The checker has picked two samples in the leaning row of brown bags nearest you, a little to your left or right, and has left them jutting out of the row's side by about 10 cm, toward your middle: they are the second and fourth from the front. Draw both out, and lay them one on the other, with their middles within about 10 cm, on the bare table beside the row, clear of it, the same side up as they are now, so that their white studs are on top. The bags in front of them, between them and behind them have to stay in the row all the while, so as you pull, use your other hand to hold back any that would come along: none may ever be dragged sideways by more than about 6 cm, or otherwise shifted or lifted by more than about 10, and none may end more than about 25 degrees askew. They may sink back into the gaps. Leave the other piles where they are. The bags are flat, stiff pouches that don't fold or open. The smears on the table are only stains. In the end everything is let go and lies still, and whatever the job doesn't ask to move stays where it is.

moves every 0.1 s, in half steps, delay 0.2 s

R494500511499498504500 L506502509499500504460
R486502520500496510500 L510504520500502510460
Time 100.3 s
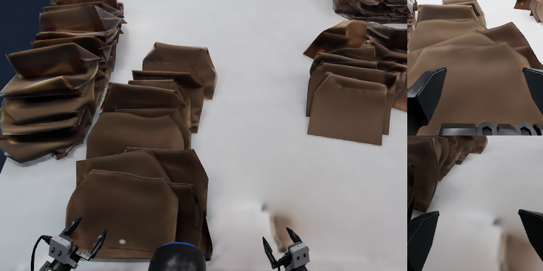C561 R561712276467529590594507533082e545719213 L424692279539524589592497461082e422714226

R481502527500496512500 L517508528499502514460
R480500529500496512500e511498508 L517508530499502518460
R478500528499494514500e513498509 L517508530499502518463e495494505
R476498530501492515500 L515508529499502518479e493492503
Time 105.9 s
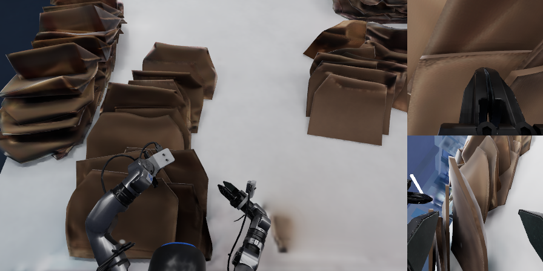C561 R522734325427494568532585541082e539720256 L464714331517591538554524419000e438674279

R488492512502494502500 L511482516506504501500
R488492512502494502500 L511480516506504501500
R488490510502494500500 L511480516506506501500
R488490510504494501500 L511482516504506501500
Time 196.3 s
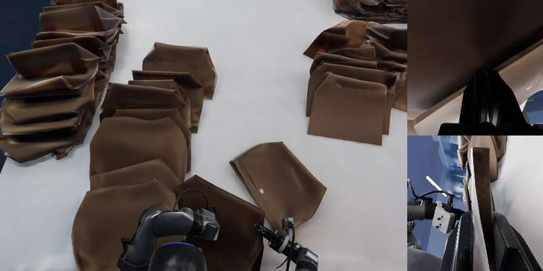C561 R550732286419499558509598515014e569701235 L489734284464593501472491404000e478665277

R515496499502508502490
R515498497502510502490
R513498496502510502490
R513498498502508502490
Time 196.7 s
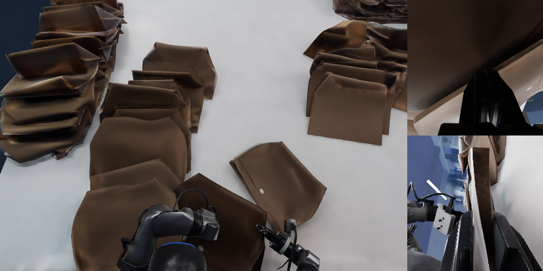C561 R552732285421498561509599515014e569701234 L489734284464593501472491404000e478665277

R510498500502508502490
R513500498502508502490
R513500498502510502490 L500498500
R513500496500510502490
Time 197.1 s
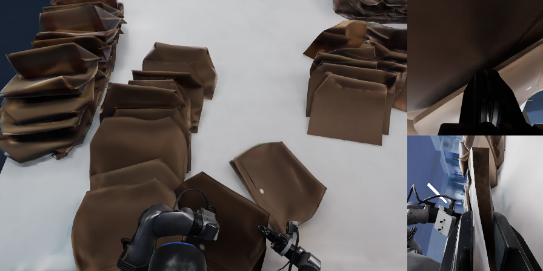C561 R553731285423497564509598515014e569701233 L489734284464593501472491404000e478665277

R513500496500510502490
R511502498500508502490
R508502500500506500490
R507502497
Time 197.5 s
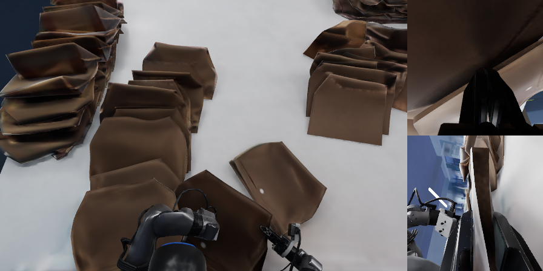C561 R555731284425496566508599515014e569701232 L489734284464593502472491404000e478664277

R505502497
R504502499
R504502499
R502502498
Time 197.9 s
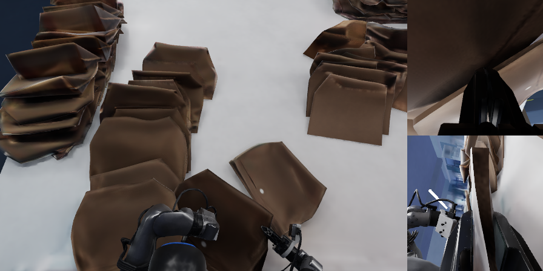C561 R555731284426496567508598515014e569701231 L489734284464593501472490404000e478664277

hold
hold
hold
hold
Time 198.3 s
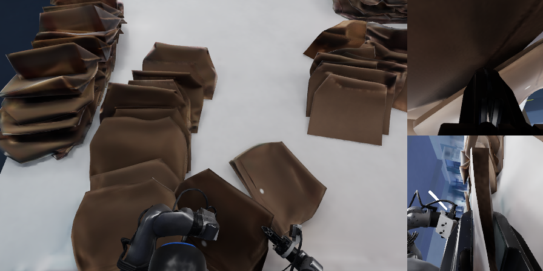C561 R556731284427496568508598515014e569701231 L489734284464593501472491404000e478664277

hold
R513502498500508502490 L500504500
R525502497501516504490 L500506500
R535500497501522504490 L498510500
R529498497501518504490 L498510500
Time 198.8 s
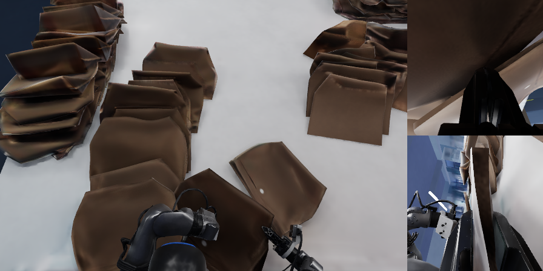C561 R556731284429495570508599515014e569701230 L489734284464593502472491404000e478665277

R531496500501518504490 L498508498
R533496500501520504490 L498506500
R537496499501522504490e491514484 L498506498
R529498499502518502490e490516486 L500506500
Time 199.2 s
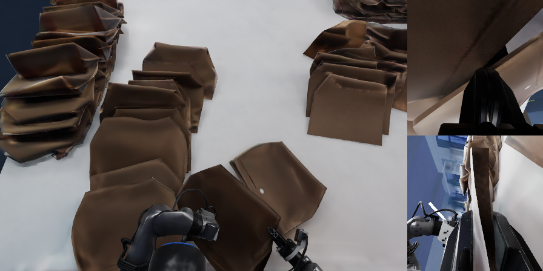C561 R562731283437494577508599514014e568701229 L489735284464593502472491405000e478665277

R530500502498518502490 L500508500
R534498504498518500490 L500512502
R536500505498522502490 L500514502
R530502504498518502490 L500512502
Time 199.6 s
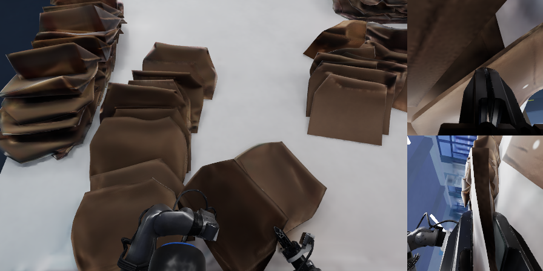C561 R567730284446492584507599514014e567703227 L489736283464593501472490405000e478666278

R529502508498518502490 L500514502
R533502510497520504490 L500516500
R534500513499522504490 L500518500
R531498510499520504490e491516496 L500514500
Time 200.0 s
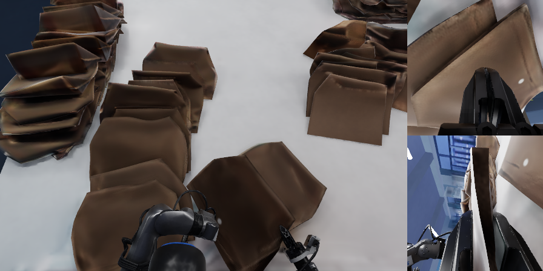C561 R572730285456492589507599513014e567703226 L489738283464593501472490404000e478668278

R530498512500520502490e489520496 L500510502
R530498516498520502490 L502508502
R533496519498522502490 L502506500
R533496519500522502490 L502506500
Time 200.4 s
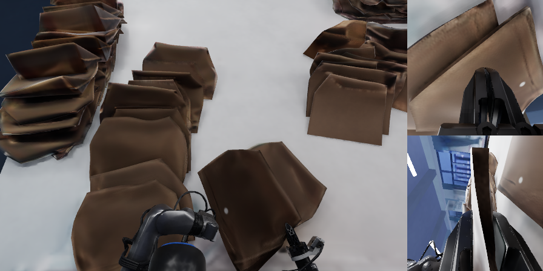C561 R577730287468490594505599512014e565706225 L489740283464593501472490404000e478669278

R520494514502514502490 L500504500
R520494514498516502490
R523494517493522505490
R523490519493522505490e474530489
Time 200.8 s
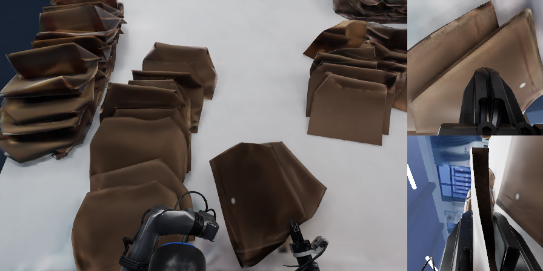C561 R582729289479491597505599511014e564708225 L489740283464593501472490404000e478670278

R527490519493524503490e470536496 L504490501
R527492519491524502490 L508478500
R528492515490520500490 L510476500
R527492519491522502490 L511474498
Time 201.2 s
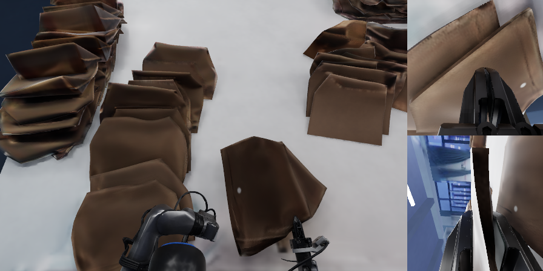C561 R585729292493495600502600505014e560712223 L489740283464593501472490404000e479669278

R526496521491524502490e472530517 L511472498
R523500521493522503490e469532523 L510472500
R525504517492522500490 L508472500
R526512515488520500490 L506472499
